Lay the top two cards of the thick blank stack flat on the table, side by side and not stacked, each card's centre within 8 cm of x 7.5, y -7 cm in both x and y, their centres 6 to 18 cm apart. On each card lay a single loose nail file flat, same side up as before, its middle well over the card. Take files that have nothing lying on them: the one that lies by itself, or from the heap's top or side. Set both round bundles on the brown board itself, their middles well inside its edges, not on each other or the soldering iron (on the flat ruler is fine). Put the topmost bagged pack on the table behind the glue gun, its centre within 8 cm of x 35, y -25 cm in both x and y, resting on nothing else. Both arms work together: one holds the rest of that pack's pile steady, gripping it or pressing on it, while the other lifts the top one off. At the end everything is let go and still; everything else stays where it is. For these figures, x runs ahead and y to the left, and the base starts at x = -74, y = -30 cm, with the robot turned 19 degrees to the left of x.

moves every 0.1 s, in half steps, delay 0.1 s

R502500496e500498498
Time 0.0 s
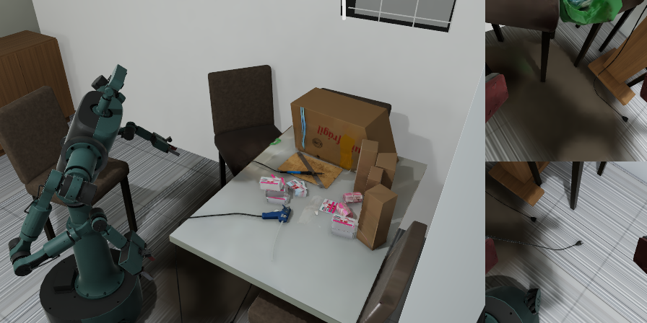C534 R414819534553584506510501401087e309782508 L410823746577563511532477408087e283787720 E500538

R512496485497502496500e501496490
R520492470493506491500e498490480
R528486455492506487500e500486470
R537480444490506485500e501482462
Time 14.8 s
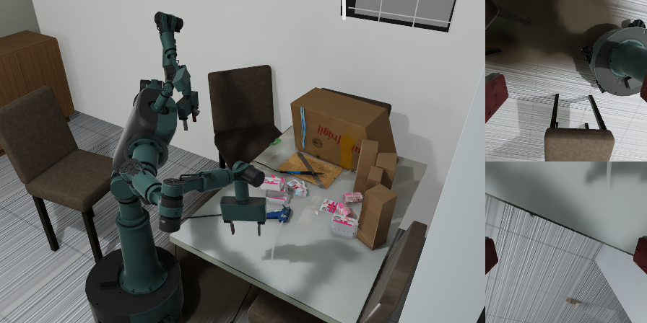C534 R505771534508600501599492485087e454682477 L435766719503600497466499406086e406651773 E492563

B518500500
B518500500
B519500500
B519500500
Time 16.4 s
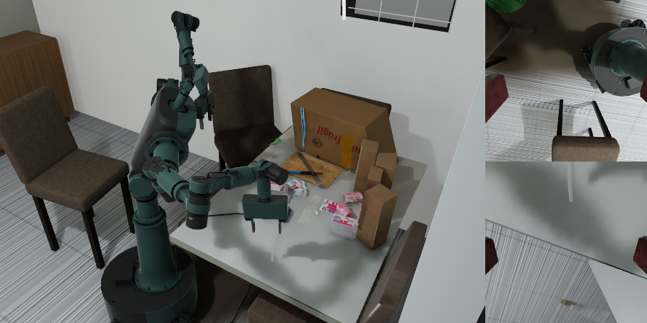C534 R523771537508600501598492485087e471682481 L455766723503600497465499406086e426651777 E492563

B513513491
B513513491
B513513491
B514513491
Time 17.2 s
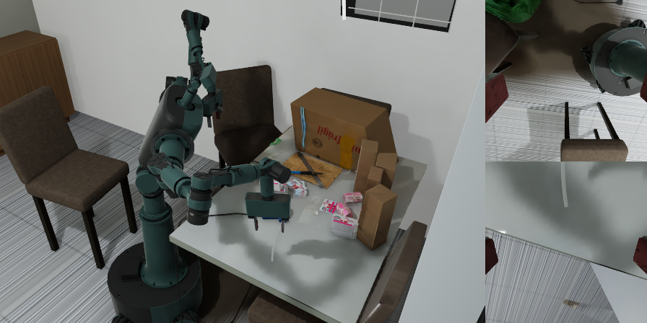C534 R525771539508600501598492481087e472682485 L464766727503600497461499408086e438651782 E492563

B513514491
B513513491
B514513491
B513513491
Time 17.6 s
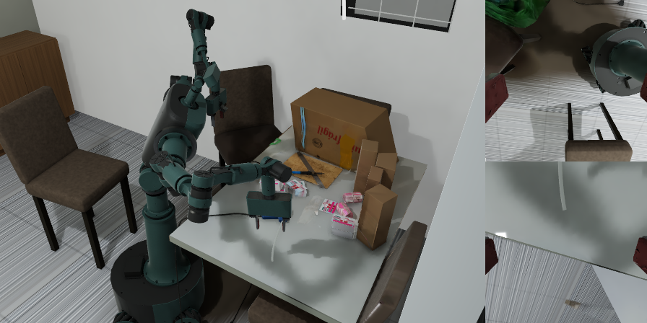C534 R526771540508600501597492479087e472682487 L469766729503600497460499408086e443651785 E492563

B513513491
B513513491
B514513491
B514513491
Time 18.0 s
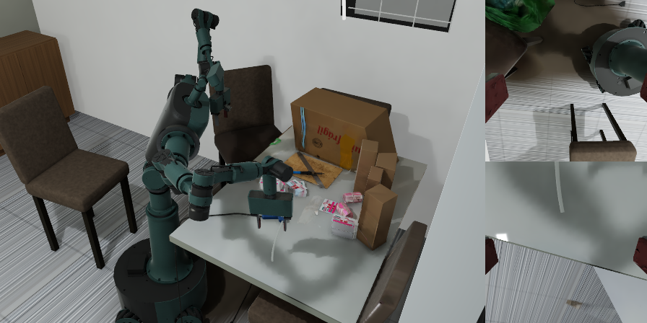C534 R528771541508600501597492477087e473682489 L474766731503600497458499409086e449651788 E492563

B514513491
B513513491
B513513491
B513513491
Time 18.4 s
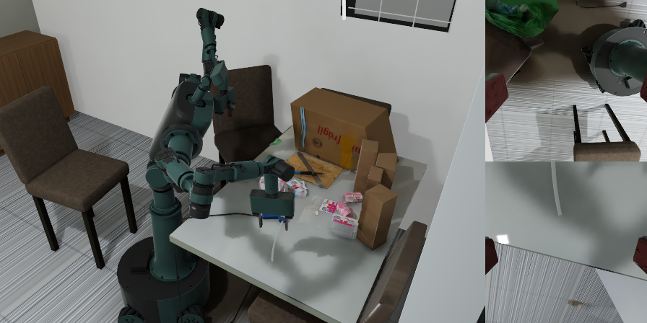C534 R529771542508600501597492476087e473682491 L479766733503600497456499410086e455651790 E492563

B513513491
B513513491
B513514491
B514514491
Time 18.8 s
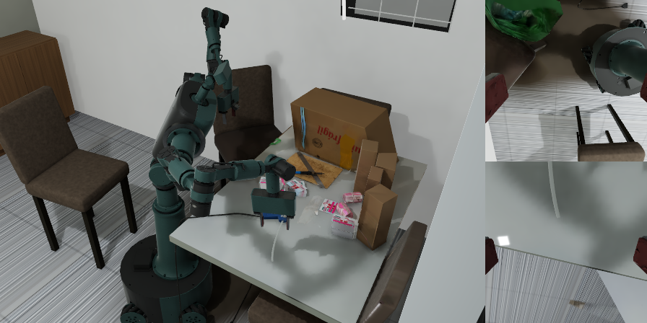C534 R530771543508600500596492474087e473682493 L483766735503600497455499411086e461651792 E492563

B514514491
B514513491
B513513491
B513513491
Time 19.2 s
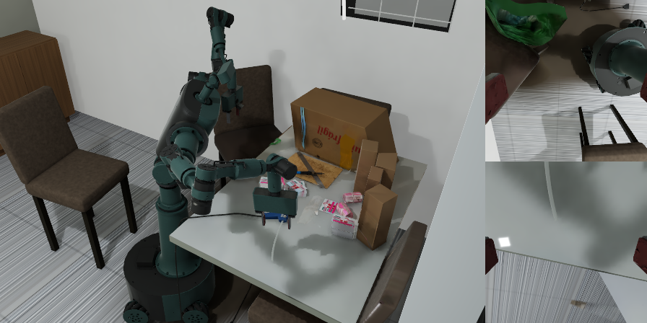C534 R532771544508600500596492472087e474682495 L489766737503600497453499412086e467651795 E492563

B513513491
B513513491
B513513491
B513513491
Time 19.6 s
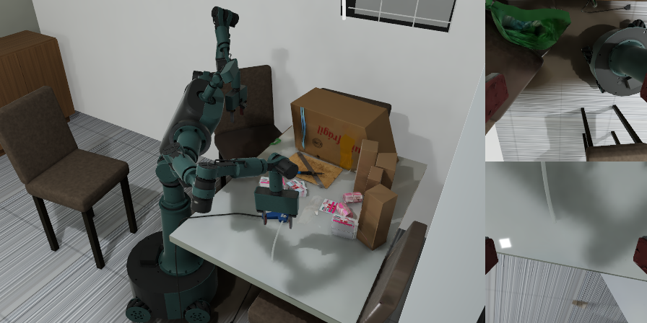C534 R533771545508600500595492470087e474682497 L493766739503600497452499412086e472651797 E492563

B513513491
B514513491
B514514491
B514514491
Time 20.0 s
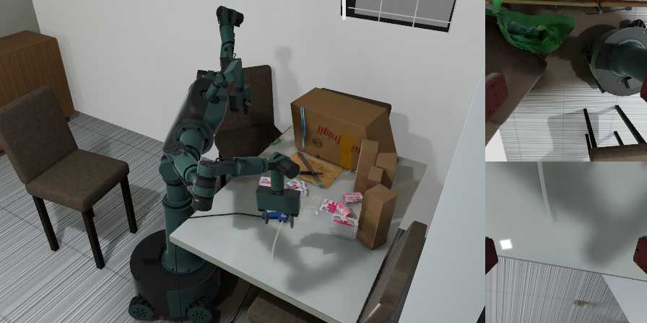C534 R534771546508600500595492468087e475682499 L498766741503600497450499414086e479651799 E492563

B513514491
B513513491
B513513491
B513513491
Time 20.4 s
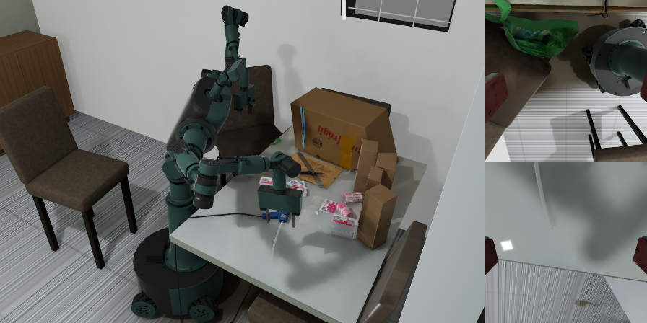C534 R536771547508600500594492467087e475682501 L503766742503600497448499414086e485651801 E492563

B513513491
B513513491
B513513491
B513513490
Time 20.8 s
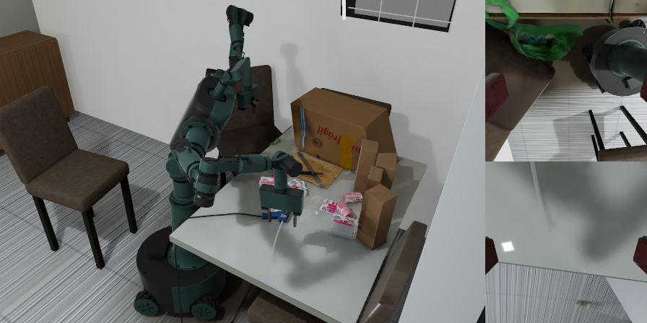C534 R537771548508600500593492465087e476682503 L508766744503600497447499415086e491651803 E492563

B514514490
B514514491
B514514491
B513513491
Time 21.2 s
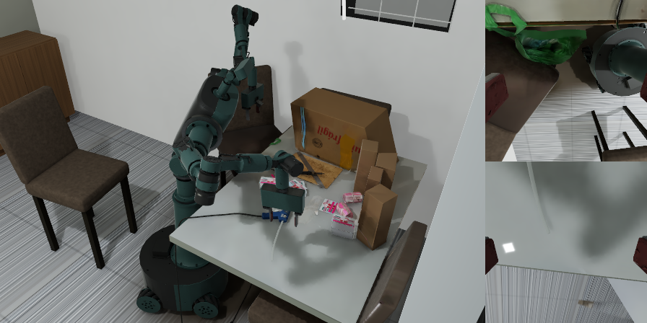C534 R539771549508600500593492463087e476682505 L514766745503600497445499416086e498651804 E492563

B513513491
B513513491
B513513491
B513514491
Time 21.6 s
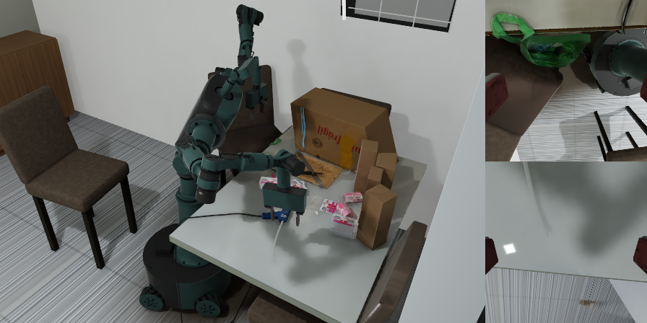C534 R540771550508600499592492461087e477682507 L519766746503600497443499418086e504651806 E492563

B513514491
B513513491
B513513491
B513513491
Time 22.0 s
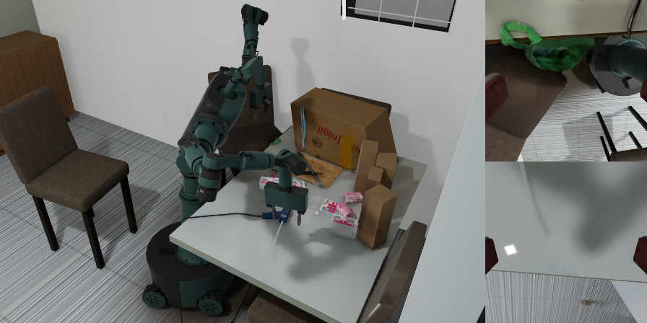C534 R541771550508600499591492460087e478682509 L523766747502600496442499418086e509651807 E492563

B513513491
B513513491
B510510494
B506507496
